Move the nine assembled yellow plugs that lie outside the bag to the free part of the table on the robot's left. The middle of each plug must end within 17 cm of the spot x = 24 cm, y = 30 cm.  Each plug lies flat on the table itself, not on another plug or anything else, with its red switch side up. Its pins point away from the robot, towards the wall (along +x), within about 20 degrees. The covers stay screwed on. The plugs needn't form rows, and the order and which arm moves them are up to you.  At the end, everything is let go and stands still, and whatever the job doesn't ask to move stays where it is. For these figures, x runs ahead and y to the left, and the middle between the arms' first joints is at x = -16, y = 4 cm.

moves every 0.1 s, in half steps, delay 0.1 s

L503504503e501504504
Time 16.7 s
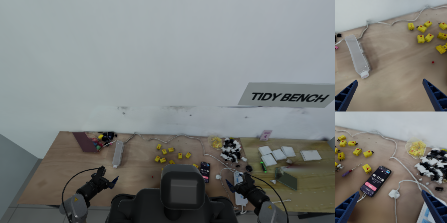C549 R609757331471558576594500535101e591729227 L405759336534558574591499459101e416735236

L509518516499502496500e500512516
L524536535498504488500e498524535
L541552555498508486500e501536554
L562566571496512483500e505542571
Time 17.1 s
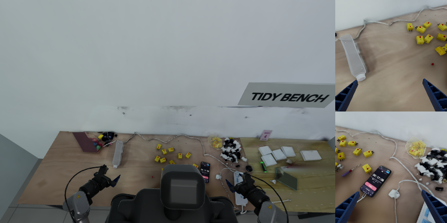C549 R609757331471558576594500535101e591729227 L407764341538557573590495457101e416738240

L587576581493518482500e506546589
L613582591491524484500e512544602
L639580595488532486500e517540616
L662578591486538493500e523532627
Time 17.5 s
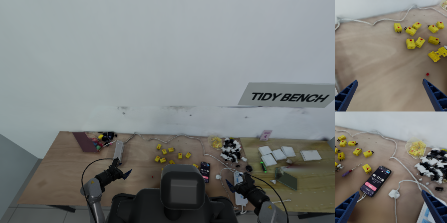C549 R609757331471558576594500535101e591729227 L429783360556557561581481444101e419747261

L677570584487544500500e530520632
L683562569488550507500e537508634
L676554554490552516500e541494633
L658548539492552525500e546482626
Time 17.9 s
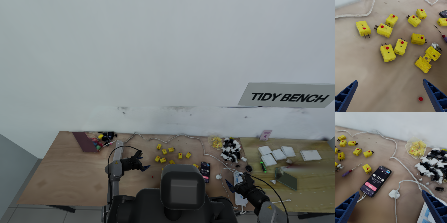C549 R609757331471558576594500535101e591729227 L465797374568565534559479423101e426749287

L634544529493552532500e548472619
L605536522498550538500e549464608
L574526519502544540500e547460594
L546520521503538541500e544458578
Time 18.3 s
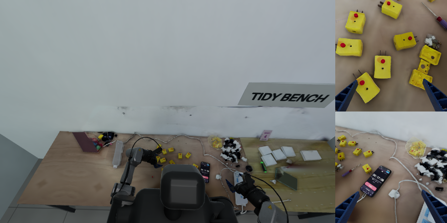C549 R609757331471558576594500535101e591729227 L485805378558580512537487408101e434744307

L523514525507532539500e540458566
L509506524507526533500e533464548
L500502518506518526500e524474535
L499500511504510515500e514484520
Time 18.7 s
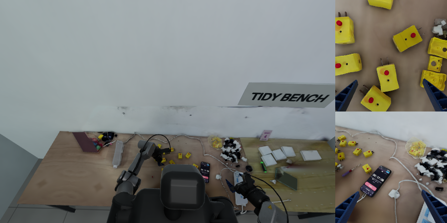C549 R609757331471558576594500535101e591729227 L489808383538592506519498402101e441737319

L501500504501504504500e506494508
hold
hold
hold
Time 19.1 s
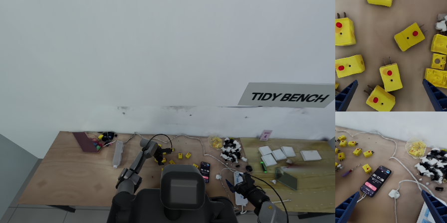C549 R609757331471558576594500535101e591729227 L489808384534594505516500401101e443735321

hold
L499508498498500501460
L499514498500500503460
L500516500501500502464
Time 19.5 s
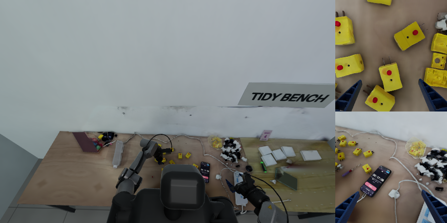C549 R609757331471558576594500535101e591729227 L489809384534594505516500401079e443735321

L502516499500502500483e485490507
L499516498500502500493e482486510
L491512502
L496510498
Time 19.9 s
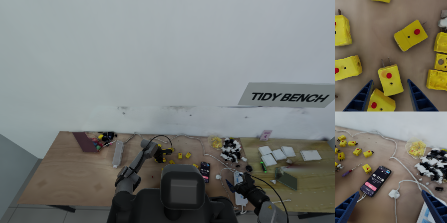C549 R609757331471558576594500535101e591729227 L489812384533594505515500401052e442734322

L499510498
L499510498
L500510497e491490508
L500510497e489488509
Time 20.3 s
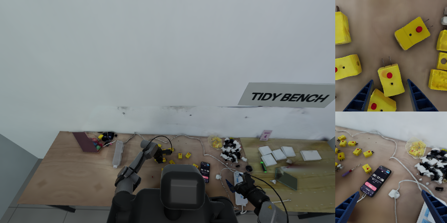C549 R609757331471558576594500535101e591729227 L489813383534594505515500401052e441734322

L491510502
L496508501
L500508500
L502508499
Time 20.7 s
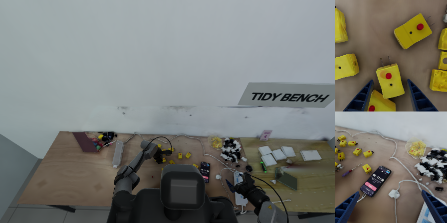C549 R609757331471558576594500535101e591729227 L488815383533594505515500401052e440733323

L502508499
L500508500e498492507
L500508500e499490508
L494506502
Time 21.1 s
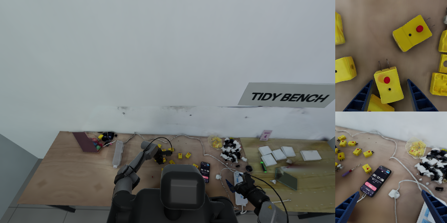C549 R609757331471558576594500535101e591729227 L489817383534594505515500401052e441732324

L497504500
hold
hold
hold
L500500500500502500460
